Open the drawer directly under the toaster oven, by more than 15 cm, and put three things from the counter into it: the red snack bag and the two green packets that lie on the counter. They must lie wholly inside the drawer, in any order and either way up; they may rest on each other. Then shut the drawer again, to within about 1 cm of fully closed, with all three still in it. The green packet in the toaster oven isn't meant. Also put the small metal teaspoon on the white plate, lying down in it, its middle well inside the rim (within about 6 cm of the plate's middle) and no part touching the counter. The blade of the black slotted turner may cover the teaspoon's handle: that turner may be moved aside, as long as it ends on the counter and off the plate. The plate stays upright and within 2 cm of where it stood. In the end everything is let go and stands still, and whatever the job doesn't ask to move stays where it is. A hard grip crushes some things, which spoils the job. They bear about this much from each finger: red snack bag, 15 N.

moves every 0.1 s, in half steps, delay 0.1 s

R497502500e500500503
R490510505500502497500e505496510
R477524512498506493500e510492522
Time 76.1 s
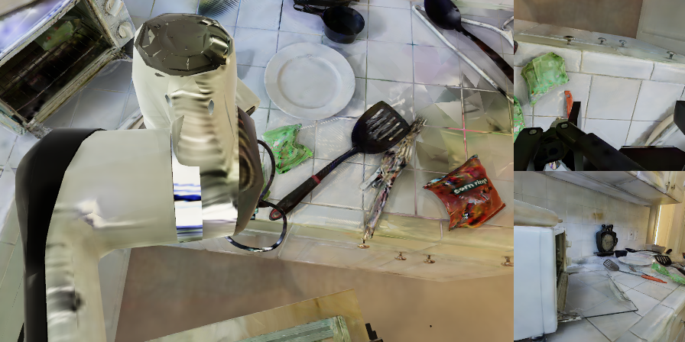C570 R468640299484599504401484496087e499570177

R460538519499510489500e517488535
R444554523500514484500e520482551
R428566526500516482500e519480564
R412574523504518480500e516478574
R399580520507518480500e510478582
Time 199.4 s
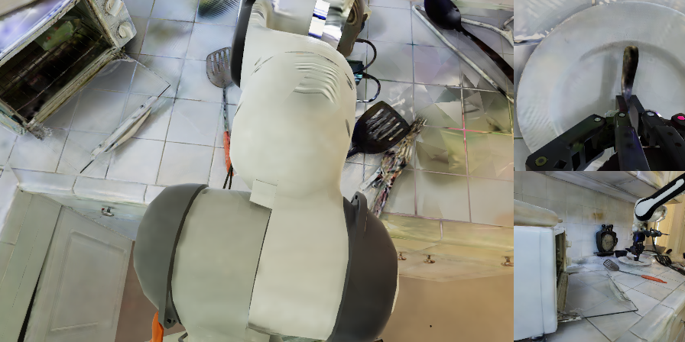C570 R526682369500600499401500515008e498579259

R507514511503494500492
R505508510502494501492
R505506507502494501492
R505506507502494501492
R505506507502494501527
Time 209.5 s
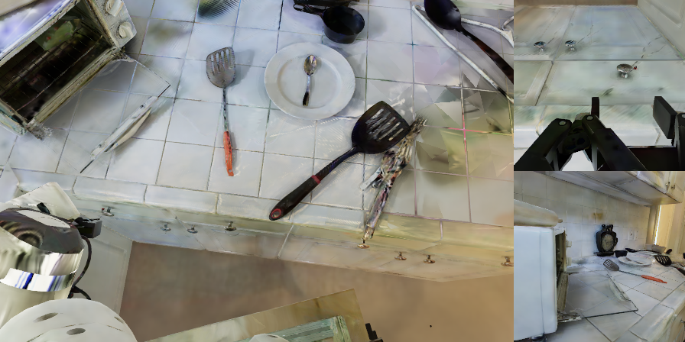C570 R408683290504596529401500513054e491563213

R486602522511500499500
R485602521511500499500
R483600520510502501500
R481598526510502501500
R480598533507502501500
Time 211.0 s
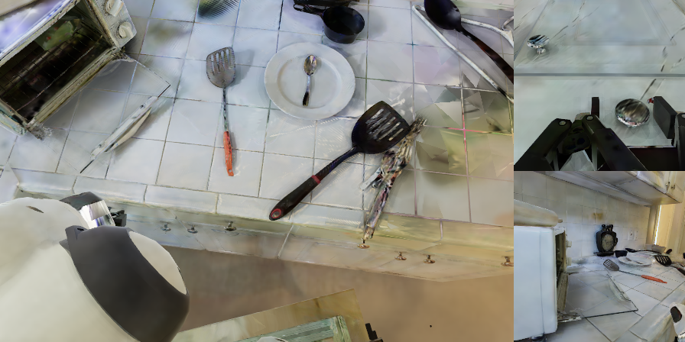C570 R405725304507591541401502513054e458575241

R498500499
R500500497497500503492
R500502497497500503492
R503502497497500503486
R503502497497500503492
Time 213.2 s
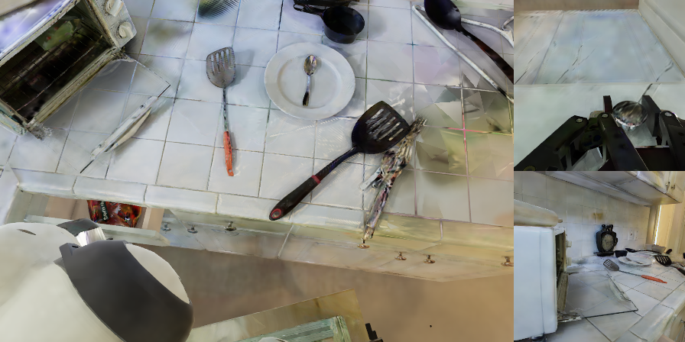C570 R402725285503595531401499514033e461572236

R487500376484496500490
R489498389487496500490
R491498403487496500490
R493498418490496499490
R494498430490496499490
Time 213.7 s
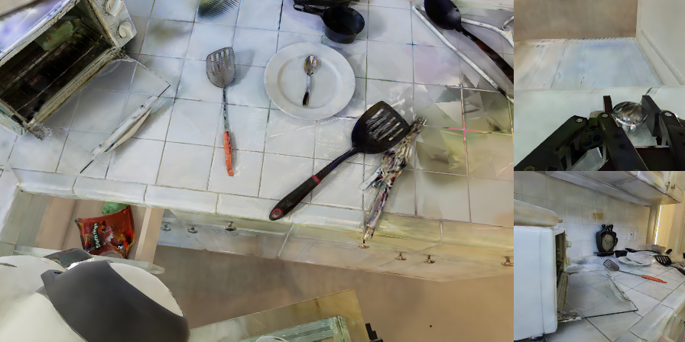C570 R399726268503597524401499514033e462570232

R495498441492496501490
R498498453493496499490
R498498456493496499490
R498498456493496499490
R498498453493496499490
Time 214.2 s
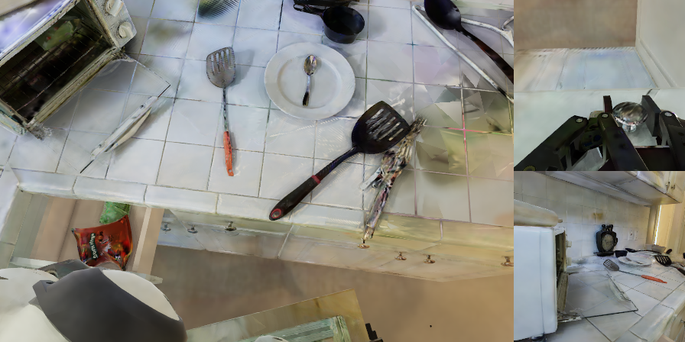C570 R399726263503598522401500514033e462570230

R496498452493496499490
R497498451494496500490
R498498456494496500490
R498498462496496499490
R499498467
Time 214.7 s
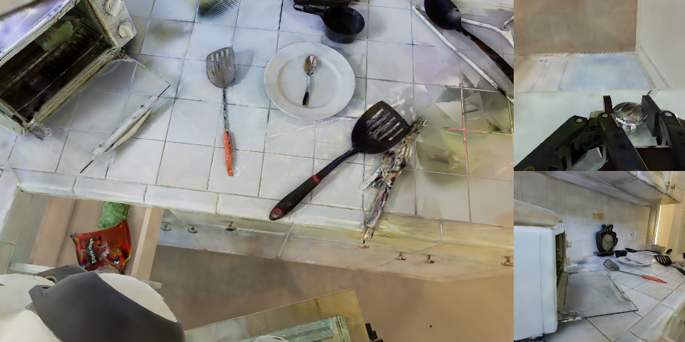C570 R398726260503598520401500514033e462570230

R499498470
R499498470
R499498470
R499498470
R499498470
R500496472496496499539
R502496473496496499539
R505496473496496499539
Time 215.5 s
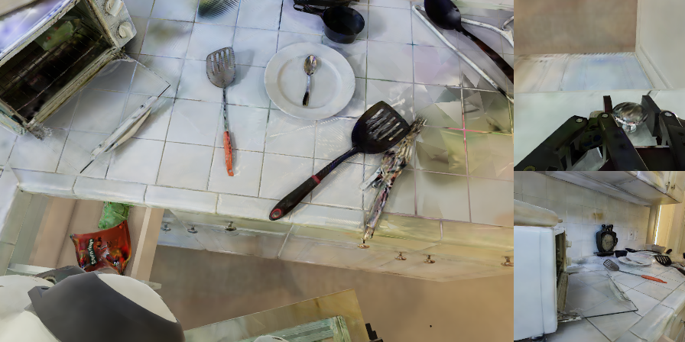C570 R398726259503598520401500514037e462570229

R508496481497496500531
R512494489498498499521
R512492492498498499512
R517472496496498507500
R523452498491498516500
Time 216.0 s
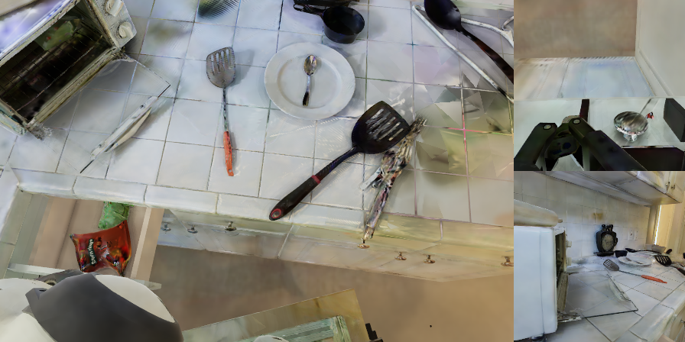C570 R398726257502598519401499514072e463569229

R536414501482496524500
R549382504477494527500
R557354504470492527500e678454376
R561330496462488526500e708464375
R554356486468488523500e683476395
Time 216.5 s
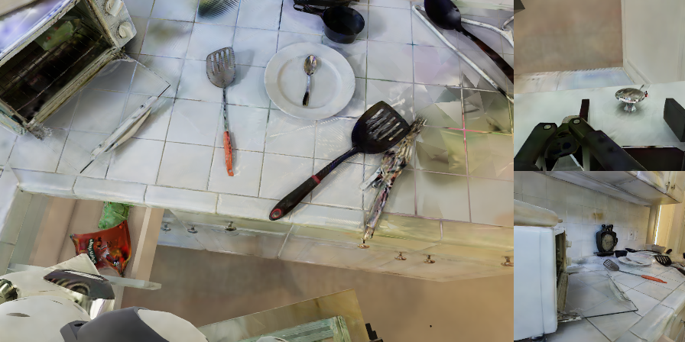C570 R401716259492599508402491516072e473565222

R545364493463482519500e661486424
R533378504463478513500
R521420525465470504460
R503454539470468498460
R492482538473470495460
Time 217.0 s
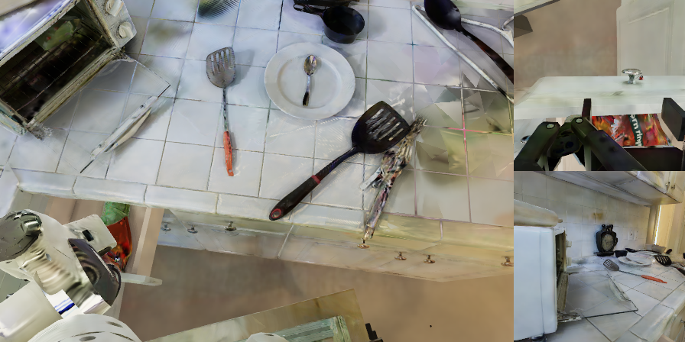C570 R409697264486599490401487509064e492563212

R481506531477474493460
R478518523480476493460
R477522517481480494461
R480520512483484496471
R482514509484486497481
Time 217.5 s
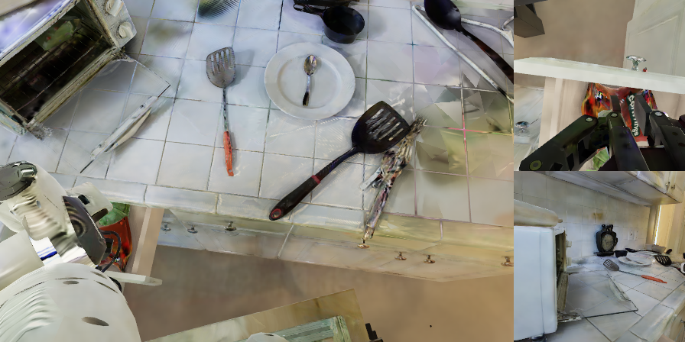C570 R408697272492598481400492497014e485563219

R482508506486488498491
R485504503487488500500
R484504500487488500500
R484504500487490500500
R487502497487492500500
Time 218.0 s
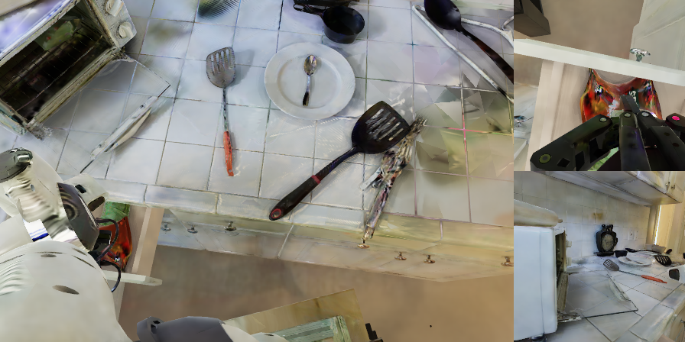C570 R407700275496597478400494492000e479564223

R488498492489494501500
R489496491490494502500
R489494488489494504500
R490492487489496504500
R490492487489496504500
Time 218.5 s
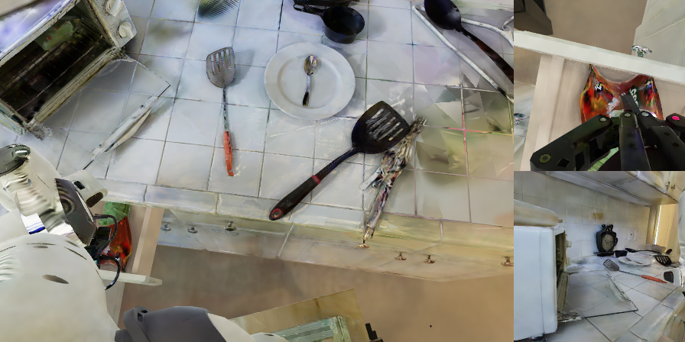C570 R407701276497597476401495491000e477565225

R491494489493496502500
R494496492
R495500493
R497500495
hold
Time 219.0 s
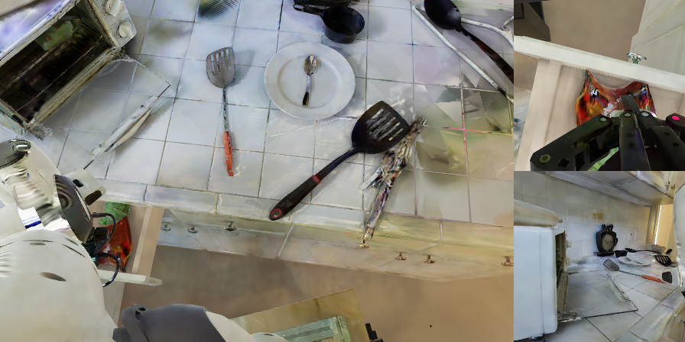C570 R406700275497596473401494489000e476565225

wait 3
R500506500
R501512498
R501518498500502500500
R498522499
R498524499
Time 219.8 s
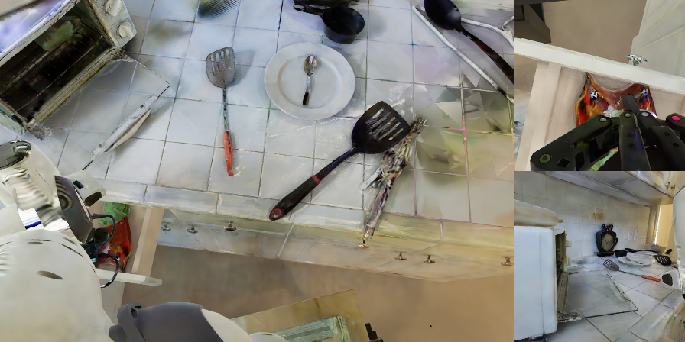C570 R406701274497596472401494489000e476565225

R497526500504502501500
R496526502
R496526502506502502500
R497526500
R500528500
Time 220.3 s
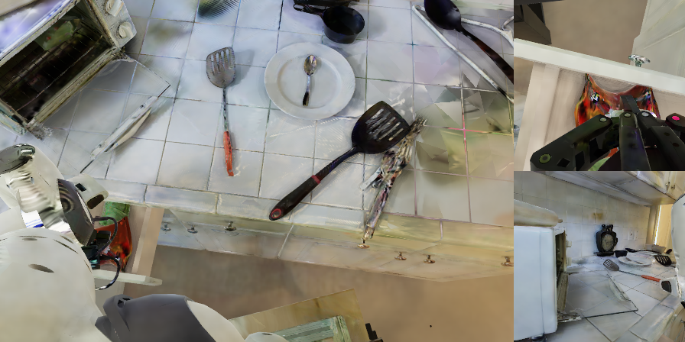C570 R406704274498596471401495490000e473566227

R501528498504502501500
R501528498
R500528497
R500528497506502502500
R500528497506502502500
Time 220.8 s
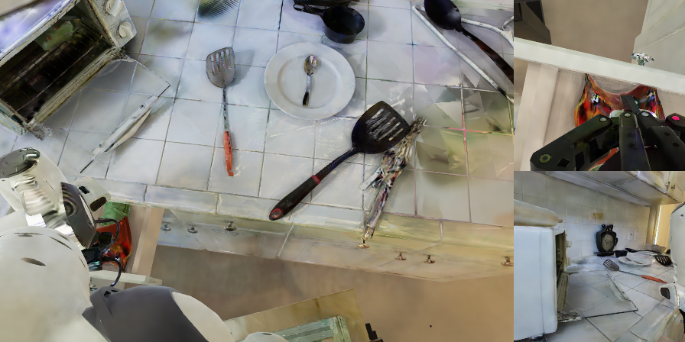C570 R406708274498596472401495491000e471567228

R501528496506502502500
R500526494
R500526494
R500526494
R500526494
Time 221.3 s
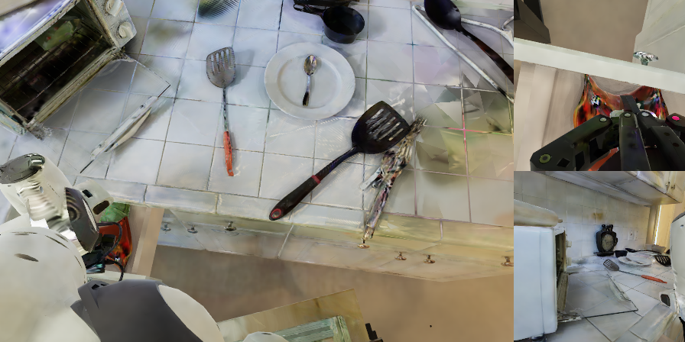C570 R405712274498596472400495492000e468568229

R501526496
R501526496
R501526496
R501522496
R501522496
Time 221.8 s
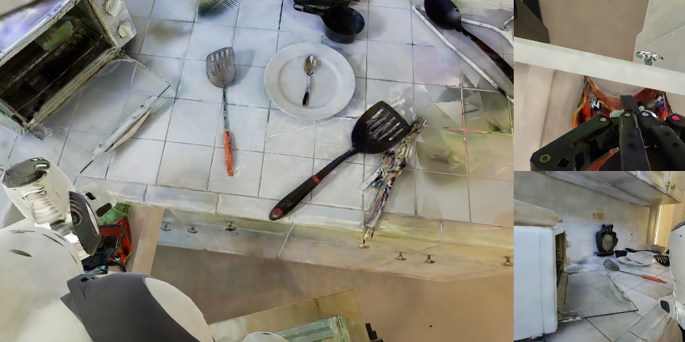C570 R405715273498596472400495492000e466569230

R501522496
R501524496
R501520496
R500520500506502502500
R500518506507502501500
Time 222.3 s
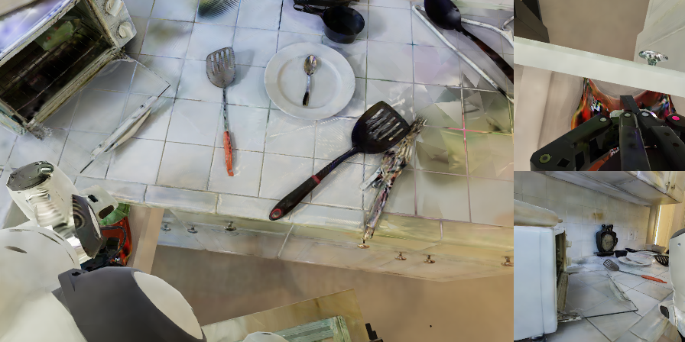C570 R405718273498596472400495492000e464570231

R499518507509500502500
R498516512510500501500
R498514514510500501500
R500512518510500501500
R500512521513500500500
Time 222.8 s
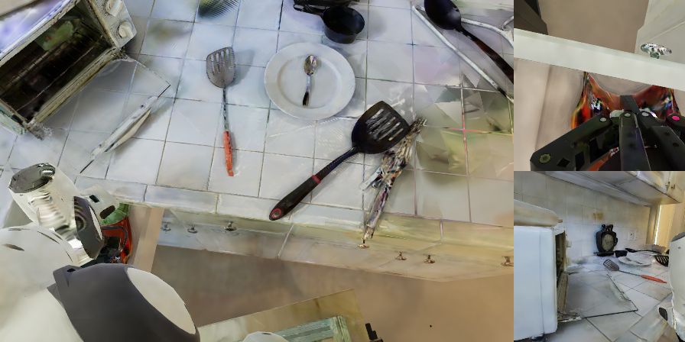C570 R405720275497597474400495493000e462570232

R501512524513500500500
R501512527514500499500
R504512527513500498500
R504512529514500496500
R505514531514500496500
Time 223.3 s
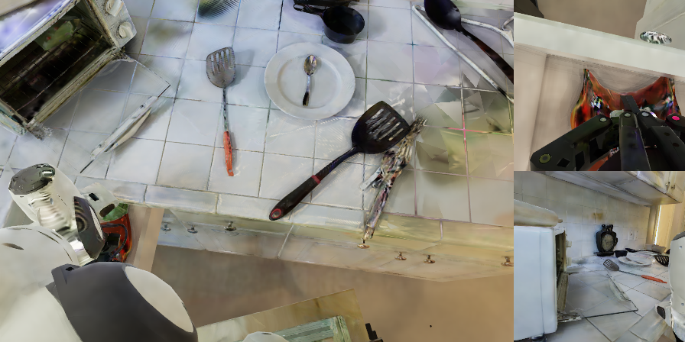C570 R404720277497597478400495492000e462571232

R504514532514502496500
R503514531514502496500
R500514531514502496500
R500514531514502496500
R501516530514504496500
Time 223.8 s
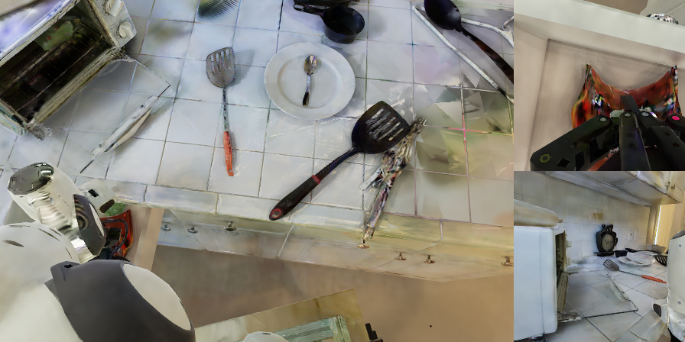C570 R405721281497598482401495491000e461571233

R502516525511504496500
R504514519511504496500
R504514517508504496500
R504514514508504496500
R504514511508502496500
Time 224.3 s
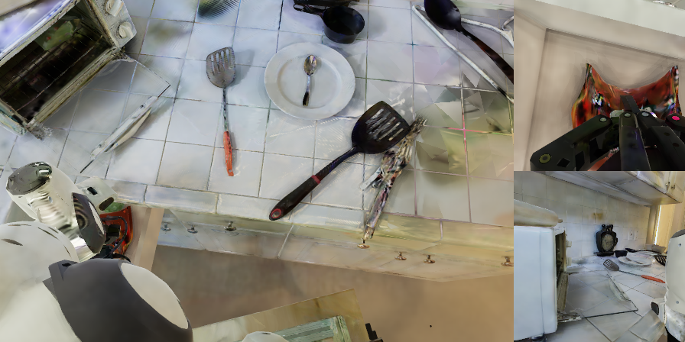C570 R404721283497599484401496491000e461571233

R504514511508502496500
R505514507505502497500
R500500500500500500500
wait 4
R501484493
R500466487
R502438486502508510540
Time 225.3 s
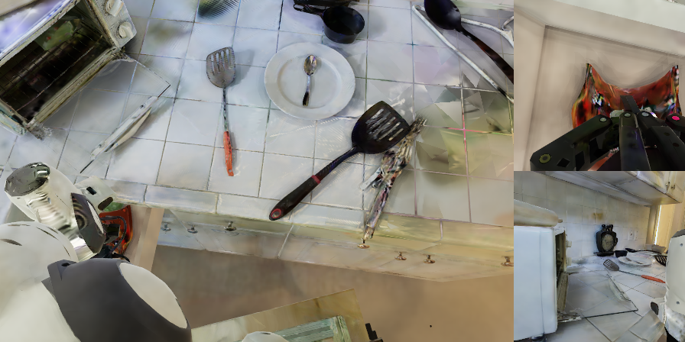C570 R404721284498599486400496491000e461571233

R500410484504516519540
R504388483506522526540
R510376479507528532540
R515374479509530536540
R517376477509530536540
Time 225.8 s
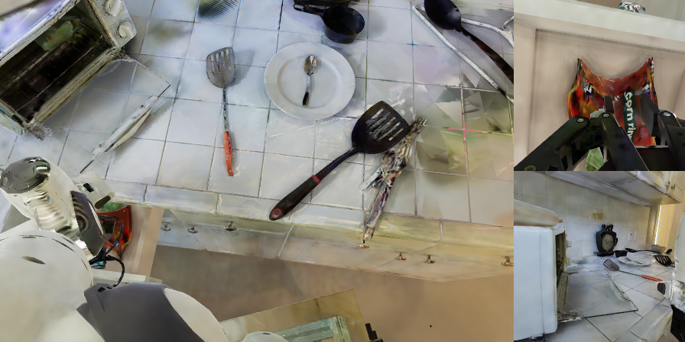C570 R402708285487599490401486499036e471567228

R518396476507526532533
R518414476506520526524
R517444477503514518515
R514466480502510513505
R512482486502508507500
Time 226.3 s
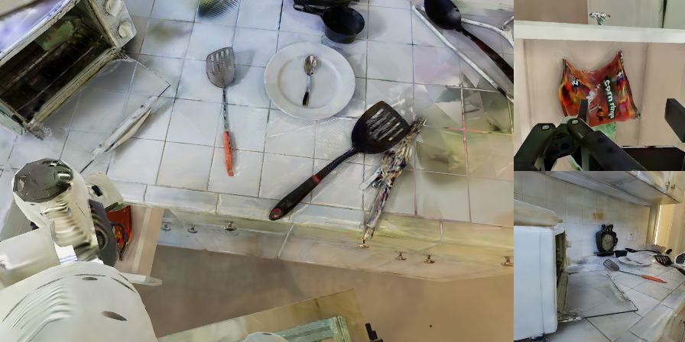C570 R403693283471596495405472509074e488563218

R509490489500506506500
R508492491502506504500
R506490492502506504500
R506490492502504504500
R504490493
